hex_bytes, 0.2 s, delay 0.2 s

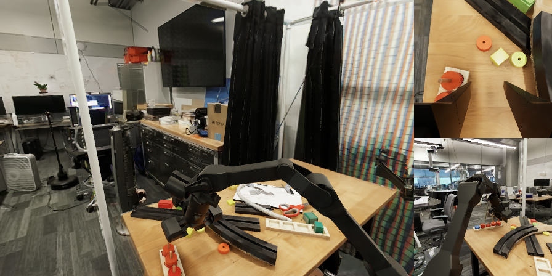R -61 450 557, -25 89 38, 83 -1 56, 46. Camera 519, 0 24 97, 100 1 0

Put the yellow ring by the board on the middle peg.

7F07F180D7E17F67F0760
